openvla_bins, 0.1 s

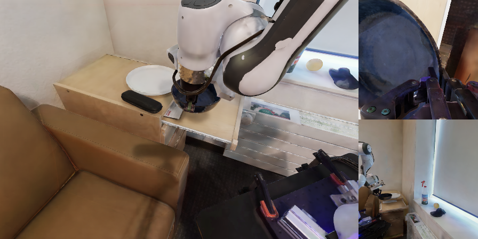R 40 -43 583, 0 48 88, -22 86 -46, 6. Camera 470, 6 -72 -70

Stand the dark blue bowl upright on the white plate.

121 121 134 128 128 128 0
